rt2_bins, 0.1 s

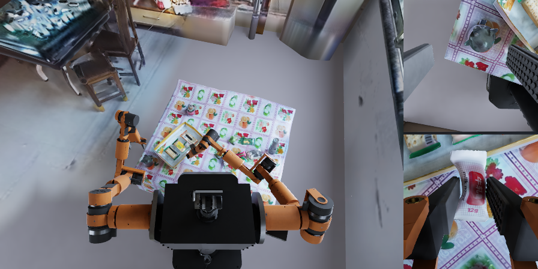R 463 95 78, 24 25 -94, 50 -86 -10, 28. L 453 408 209, -2 1 -100, 1 -100 -1, 72. Camera -143 2 1418, 49 2 -87, 1 -100 -2

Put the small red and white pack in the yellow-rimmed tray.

0 133 137 129 131 124 144 168 128 128 128 128 128 128 2
